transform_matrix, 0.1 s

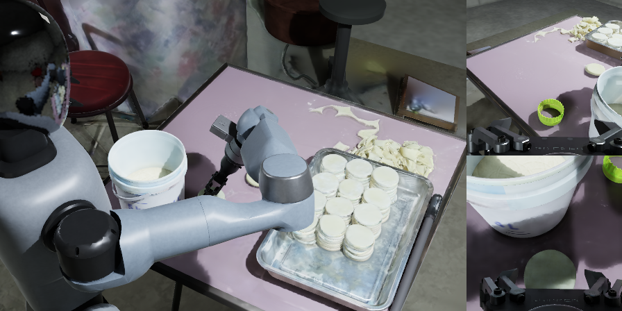R 457 83 68, -18 40 -90, 90 43 1, 84. L 302 441 248, 75 -33 -57, -40 -92 0, 103. Camera -224 -858 1243, 46 58 -67, 78 -63 0
right matrix: -0.392 0.902 -0.181 0.457 0.810 0.432 0.397 0.083 0.436 0.009 -0.900 0.068; gripper: 0.084
left matrix: 0.522 -0.401 0.753 0.302 -0.228 -0.916 -0.330 0.441 0.822 0.000 -0.569 0.248; gripper: 0.103

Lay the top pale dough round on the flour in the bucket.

right matrix: -0.417 0.887 -0.198 0.456 0.799 0.462 0.385 0.081 0.433 0.002 -0.901 0.061; gripper: 0.083
